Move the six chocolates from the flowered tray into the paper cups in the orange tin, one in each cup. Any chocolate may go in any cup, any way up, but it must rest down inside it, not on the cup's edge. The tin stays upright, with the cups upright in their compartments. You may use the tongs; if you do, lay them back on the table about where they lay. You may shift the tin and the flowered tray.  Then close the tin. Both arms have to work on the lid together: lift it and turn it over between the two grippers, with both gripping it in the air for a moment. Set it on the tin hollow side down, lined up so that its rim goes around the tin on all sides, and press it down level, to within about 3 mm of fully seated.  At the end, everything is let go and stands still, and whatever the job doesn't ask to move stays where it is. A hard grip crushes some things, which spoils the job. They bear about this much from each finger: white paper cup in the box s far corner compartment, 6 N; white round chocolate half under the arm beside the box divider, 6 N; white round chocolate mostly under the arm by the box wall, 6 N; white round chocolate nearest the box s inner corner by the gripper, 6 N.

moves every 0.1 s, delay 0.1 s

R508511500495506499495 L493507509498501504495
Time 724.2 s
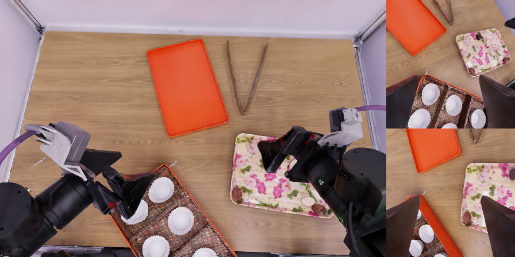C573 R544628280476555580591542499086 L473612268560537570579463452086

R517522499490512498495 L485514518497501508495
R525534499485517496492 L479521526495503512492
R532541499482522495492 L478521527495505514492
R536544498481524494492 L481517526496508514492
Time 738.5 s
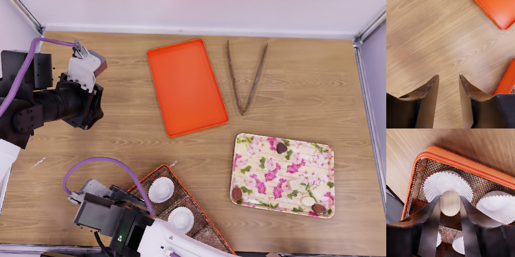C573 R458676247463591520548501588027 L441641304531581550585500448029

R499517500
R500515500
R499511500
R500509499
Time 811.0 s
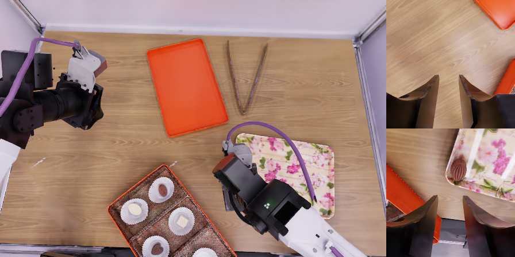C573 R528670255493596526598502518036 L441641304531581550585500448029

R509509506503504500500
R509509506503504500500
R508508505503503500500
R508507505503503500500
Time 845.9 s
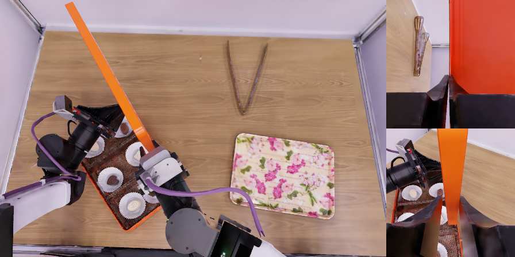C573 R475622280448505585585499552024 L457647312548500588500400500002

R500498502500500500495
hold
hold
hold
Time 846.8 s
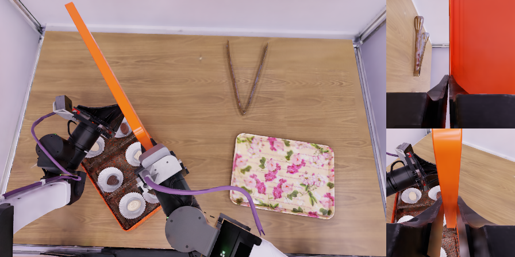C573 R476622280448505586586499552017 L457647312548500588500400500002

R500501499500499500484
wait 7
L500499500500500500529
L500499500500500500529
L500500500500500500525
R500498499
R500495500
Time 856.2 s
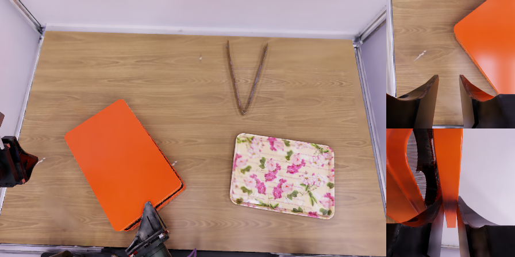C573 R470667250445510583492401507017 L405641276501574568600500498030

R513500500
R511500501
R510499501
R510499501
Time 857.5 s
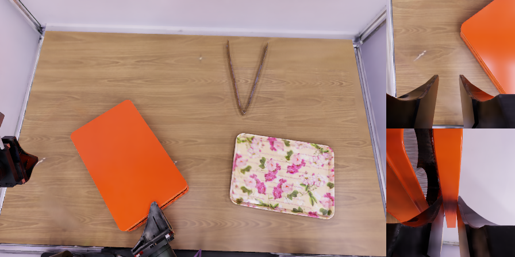C573 R474667250447510584493401508017 L405641276501574568600500498030

L504507511495499500470
L508514523490497499470
L511520533486495499481
L511521537485493501500
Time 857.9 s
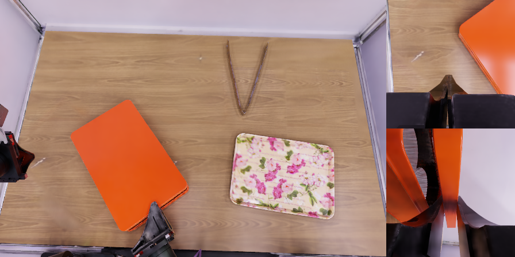C573 R474667250447510584493401508017 L408644281504579561600497498000

L508521535485491502500
L507516535486491503500
L508516534485491503500
L510521530482491502500
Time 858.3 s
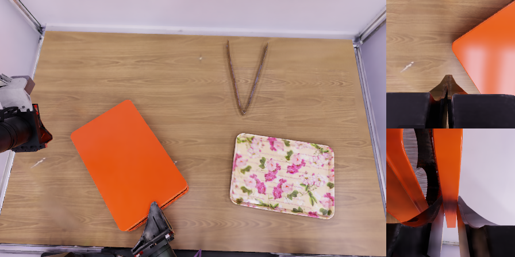C573 R474667250447510584493401508017 L411651295502587550600496504000

L511523526480491502500
L511523523479491502500
L512523521479492502500
L512523519479492502500
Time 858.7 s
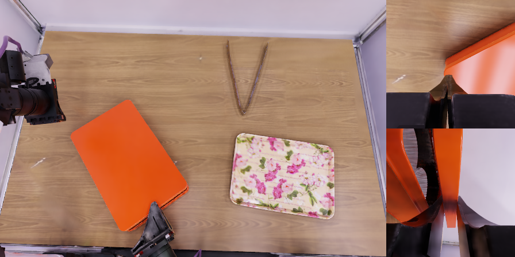C573 R474667250447510584493401508017 L414658309500593536599495511000

L510525509481494502500
L508526500483495503500
L505526488487497503500
L503525486490498504500
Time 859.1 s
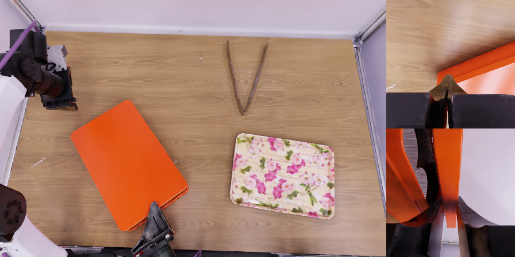C573 R474667250447510584493401508017 L417666316500597524598496517000

R499498500500499500514 L502525486494500504500
R499497500500499500508 L502531486494500504500
R499497500500499500507 L503529484494501503500
R498497499 L503521485496501503500
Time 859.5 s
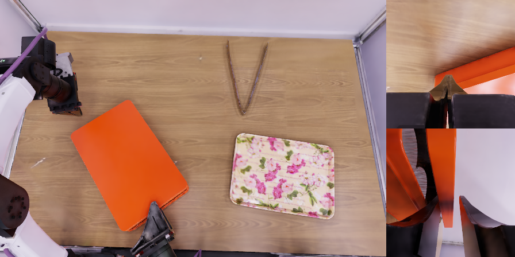C573 R474667250447511584492401508025 L417672314500598521598496518000

R498498499 L504514484497501503500
R498499499 L505509481497501503500
R498499499 L506502481498501503500
R498499499 L507496481499501503500
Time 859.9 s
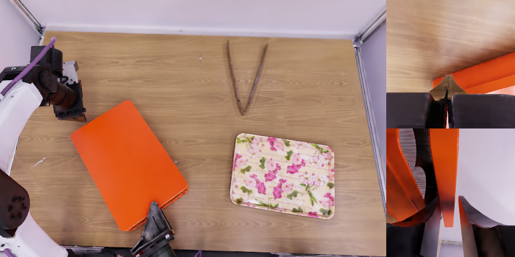C573 R474667250447511584492401508024 L418678311500598518598496518000

R498499499 L505491484500501504500
R498499499 L504490486501500504500
R507500494 L502491487500500504500
R515500489 L501494486499500503500
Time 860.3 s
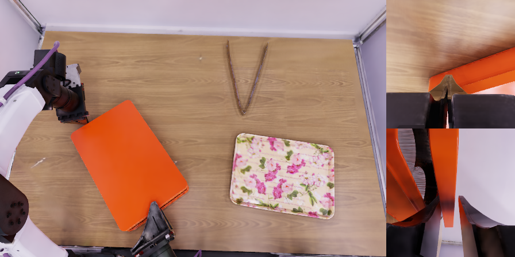C573 R474667250447511584492401508024 L420677310500598520598496518000

R525499484498499496500 L501494486498501503500
R529496481495500493500 L501494486498501503500
R530490481492501488500 L501494486498501503500
R531491483489502482500 L502494484498501503500
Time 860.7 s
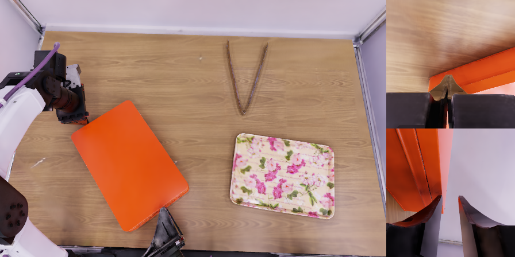C573 R482663245446515582487401509024 L420677309500598520598496518000

R529496486488502475500 L502494484498501503500
R530503488487502469500 L503494484498501503500
R526505490485502470540 L500490489498501503500
R523503490482501473540 L498486492497500503500
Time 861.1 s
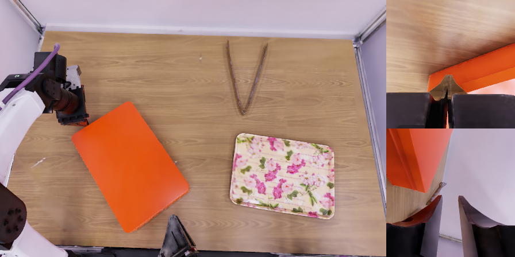C573 R489654242450532581472406519035 L421676308499598521598497518000

R520508491479501485540 L498472492497500502500
R519514491477502496524 L498458492498500502500
R517519492476503505519 L505454486498502502500
R513517493476504511508 L512457477497504502500
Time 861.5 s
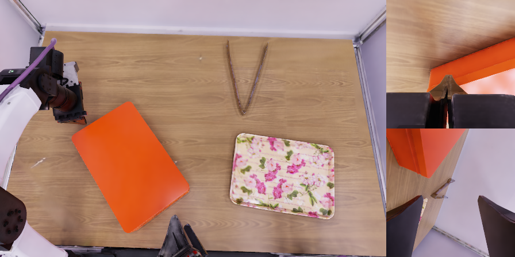C573 R493652239452548573466413535086 L420669309499598521598497518000

R509514495476505515500 L522469465496508503500
R508514495476505517500 L530480460495510503500
R506516495482503511500 L522489467496508503500
R506517494481503511500 L521498463494508503500
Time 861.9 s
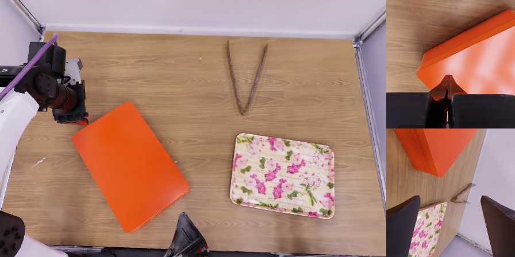C573 R496652239446553566483417552086 L429661302501598522600497508000

R505516493480503512500 L521502462494508503500
R505516495483503509500 L516503467494506503500
R505514494482503511500 L521500467496508503500
R504514493481503512500 L523498467497508503500
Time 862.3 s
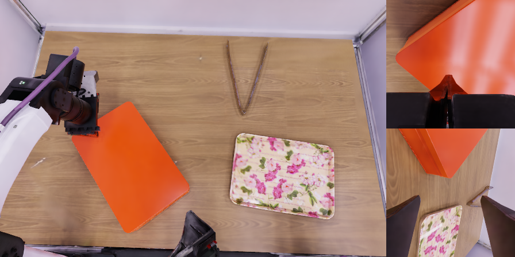C573 R497652238441554560494423564086 L436661295502598519600498501000

R504515494484503509500 L516500471497506503500
R503512494482503512500 L520500470497508503500
R502512493481503514500 L521500469497508503500
R501513494483502511500 L515502472497506503500
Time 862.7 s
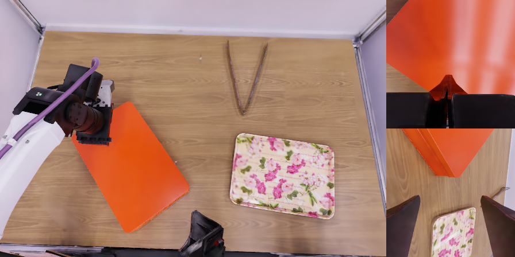C573 R500653237436555554504432574086 L444661288503598517600498493000

R500510494482503513500 L520501469497507503500
R497507493481503515500 L521500468497508503500
R497509494484502512500 L515501473497506503500
R498508493482502514500 L518501470497507503500
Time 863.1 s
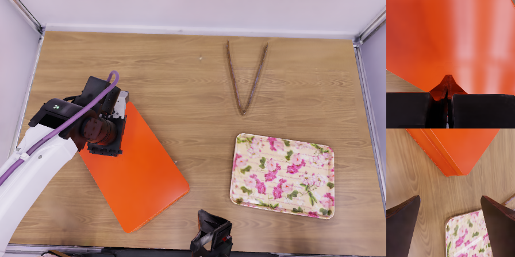C573 R502653237431554549515444582086 L452661281505599516599498483000

R497507492481502516500 L519501467497507503500
R497508493483502513500 L513502472497505503500
R497505493482502515500 L517501469497507503500
R496504492481502516500 L518501467497508503500
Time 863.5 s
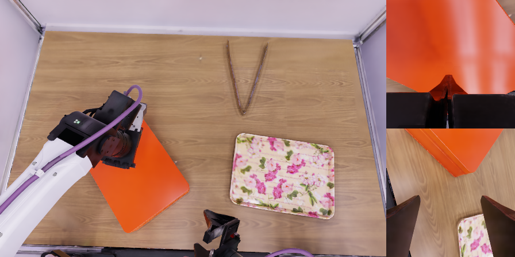C573 R503653236426550544523458587086 L460661275507599515597497475000

R496506493483501513500 L512502471497506504500
R497505493482501515500 L515502466497509504500
R495504492481501516500 L514503465497510504500
R496506493483501513500 L508503470497508504500
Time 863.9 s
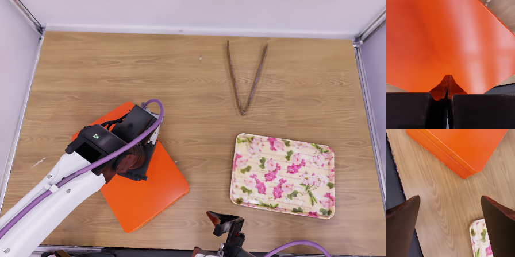C573 R504654235421546540531474591086 L467662267508599513594497467000

R495503492483501513500 L508503468498510504500
R494502492484500513500 L505502471498509504500
R496504493484500513500 L505503470498510504500
R496504494487500510500 L503502475499508503500
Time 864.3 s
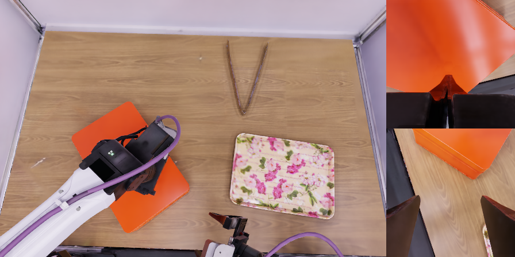C573 R505653234417541537536489593086 L472662260509599512590497457000

R494503494490499507500 L501503478499507503500
R492503495493498504500 L499502482499505503500
R493504496494498502500 L500502484499505503500
R495505498495499501500 L499502485499505503500
